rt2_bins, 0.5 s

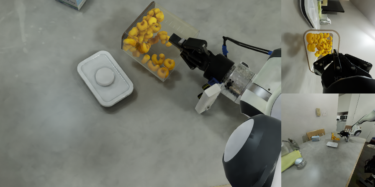R 685 -149 132, 71 70 8, -7 -4 100, 3. Camera 146 17 1014, 41 -6 -91, -14 -99 0

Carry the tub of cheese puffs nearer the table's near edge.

0 127 129 124 162 163 133 255
